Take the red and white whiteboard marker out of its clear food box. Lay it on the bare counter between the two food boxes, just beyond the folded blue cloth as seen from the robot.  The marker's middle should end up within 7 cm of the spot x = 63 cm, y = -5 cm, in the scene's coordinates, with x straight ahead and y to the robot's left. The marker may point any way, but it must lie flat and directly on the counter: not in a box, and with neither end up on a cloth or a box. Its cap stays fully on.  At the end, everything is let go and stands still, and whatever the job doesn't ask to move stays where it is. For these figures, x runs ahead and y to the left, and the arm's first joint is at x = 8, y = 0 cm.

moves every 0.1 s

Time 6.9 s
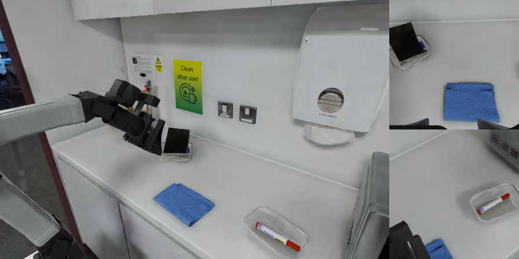C525 R462599409551565556574501432073

R509502499501506502495
R519504499502512504495
R529507498503518506491
R537514496503523508500
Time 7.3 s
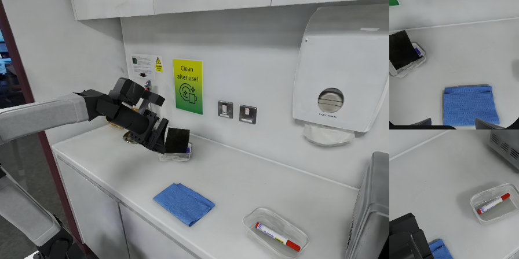C525 R467598410555564554567505426063

R540518493503525509492
R540518492503526509500
R541517490504527508492
R542517490505527508500
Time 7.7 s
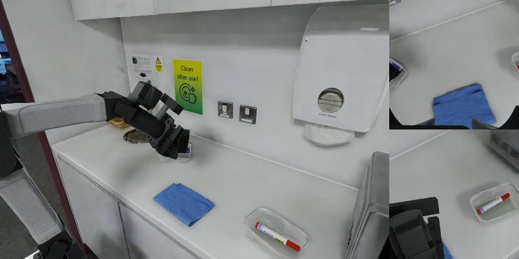C525 R480602408562567542546512412053

R542519488505527507493
R543520487505527507500
R542522484505528507492
R543522483505528507500
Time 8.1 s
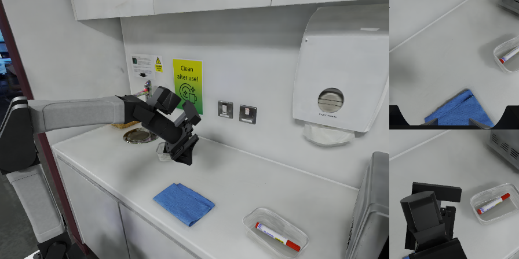C525 R493606404567568528520520404043

R530518487504520505500
R530518487504520504496
R533520485504521504500
R529519487503518504500
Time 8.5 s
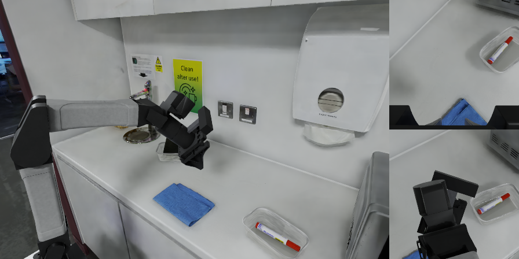C525 R502609401570569518500525403035

R530523483503519504500
R532524482503520504500
R529521484503517503500
R530524480503519504500
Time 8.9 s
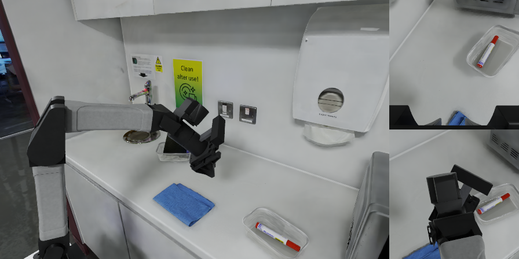C525 R511613396571570509483528406035

R532525479503520504500
R530523481503518503500
R529527477503519504500
R530529476503519504500
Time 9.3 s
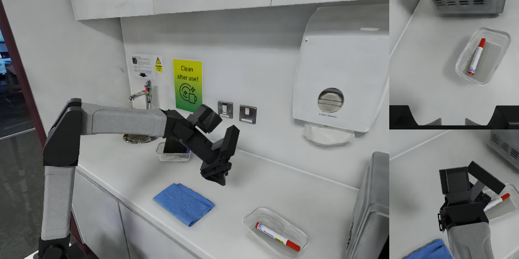C525 R520617391571571499467532411035

R530528477503518503500
R529531476502518503500
R527530477502516503500
R525528480501515503500
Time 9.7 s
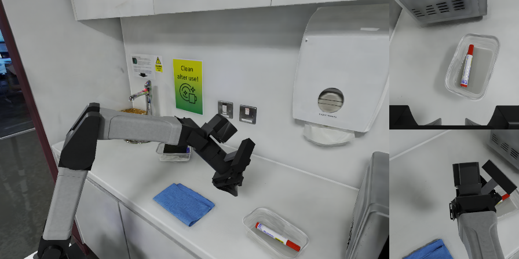C525 R528622385569571491454534418035

R517524484501511503500
R514522486500509503500
R512522488500507504500
R512523487499507504500
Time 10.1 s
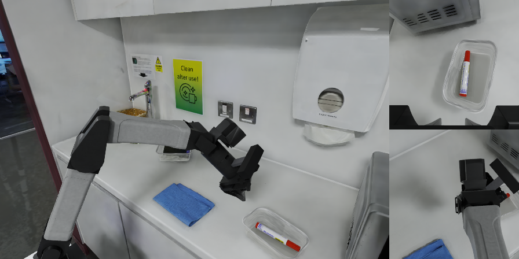C525 R535625382569571486447536423035

R509525487499506505500
R506525488499506505500
R504522491499505505500
R504521491498504505500
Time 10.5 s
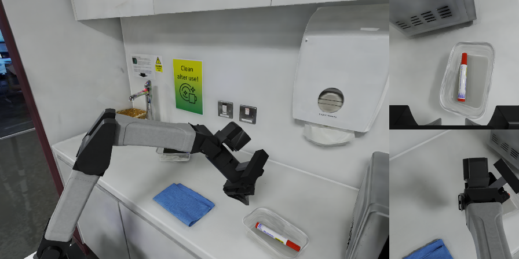C525 R536627380568572484444536425035

R505521492498503505500
R506523491498503505500
R504524490498503505500
R502522491498503505500
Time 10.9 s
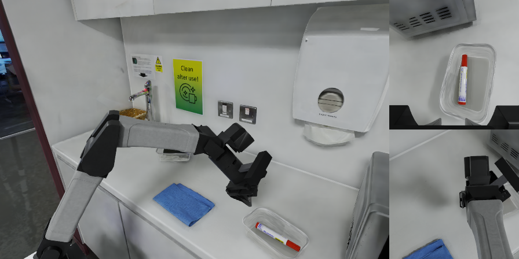C525 R538628380567572483443535426035

R500521493498503505500
R500519494499502504500
R500519494499502504500
R499519494499502504500
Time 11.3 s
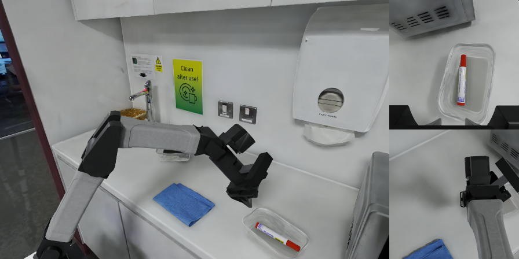C525 R539629379566573483442535426035

R499517494499502504500
R499512496499501503500
R499506498
hold
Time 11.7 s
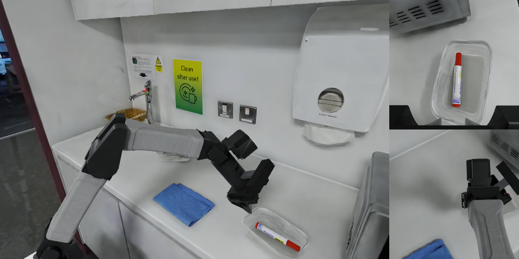C525 R539633378564575481440532427035

hold
hold
R506506498500501501496
R512513497499502503500
R517521495499503505500
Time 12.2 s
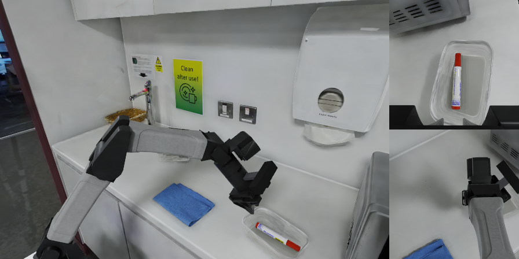C525 R541635378561576480439530427029

R519525493500503505500
R518524493500502504500
R517521494500501504500
R511511498
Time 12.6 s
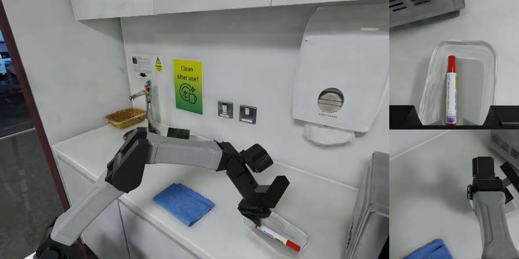C525 R546644374555580477434525429029

R511509500501499502500
R509508501
R509507501502499501500
R506510500502499503500
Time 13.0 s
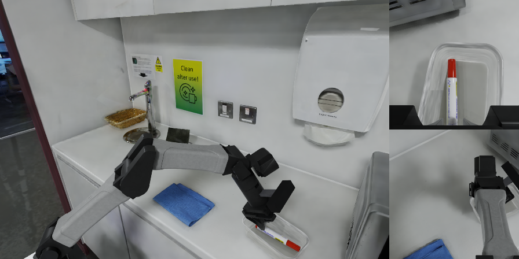C525 R548647373554581476433523429029

R506510501502498503500
R507509502502498502500
R504506503502497501500
R504506503502497501500
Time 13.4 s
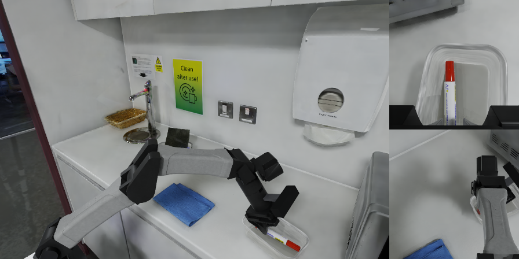C525 R550650372552582475432522430029

R504506503502497501500
R504506503501497501500
R502507502501497502500
R502506503501497502500
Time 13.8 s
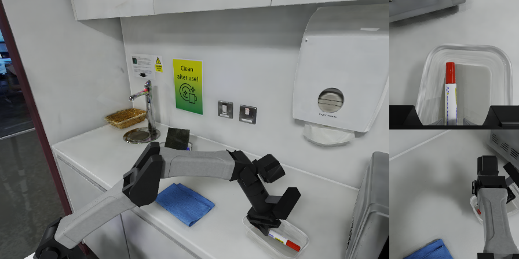C525 R551651372551582475432521430029

R502504503501497502500
R502502503501498501500
R501501503
R500501503502497500500
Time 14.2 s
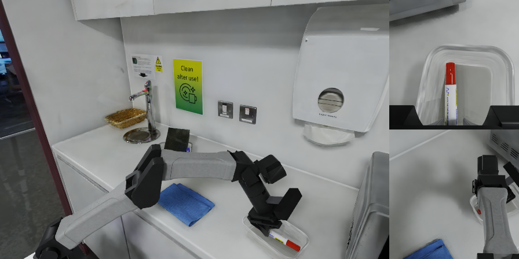C525 R551652372551583475432521430029

R500501503502497500500
R499502503502497501500
R497503502
R498502502
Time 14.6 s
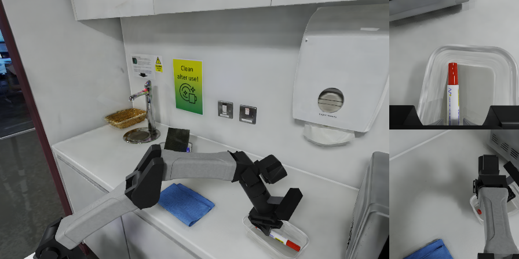C525 R552651373551583477433522429029

R498502502
R498502501
R498501500
R498502500
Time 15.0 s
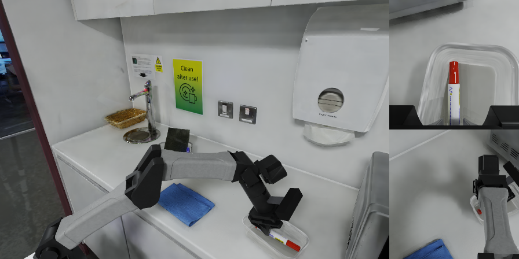C525 R552652373551583478434522428029

R499502499
hold
hold
hold
R500500500499501500471
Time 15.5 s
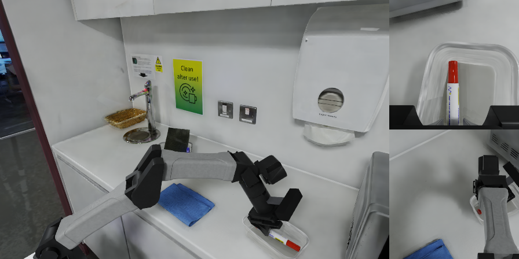C525 R551652373551583478434522428023

R500500500499501500471
R501499500500501499484
R501499500500501499485
R501500500500501499485
R501499500499500499485
R498493499
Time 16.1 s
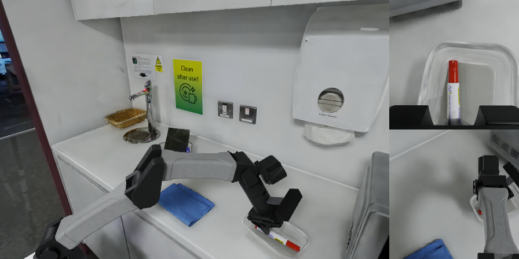C525 R551652373550584478434521428015

R496486498
R493474498500500498490
R492461497
R493448498501500495490
